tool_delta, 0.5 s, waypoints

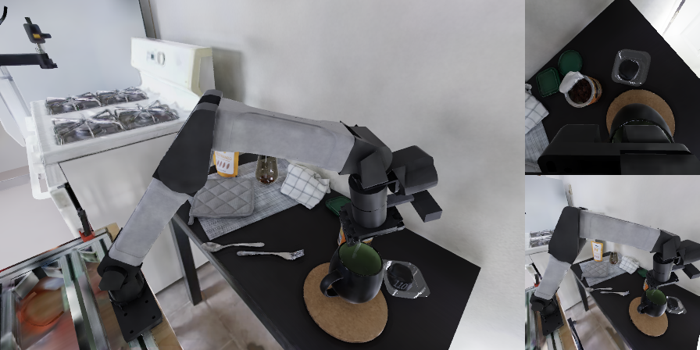R 191 404 359, 34 91 23, 10 21 -97, 4. Camera 539, 0 55 84, 100 -1 0

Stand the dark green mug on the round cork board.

R496504507500498500496
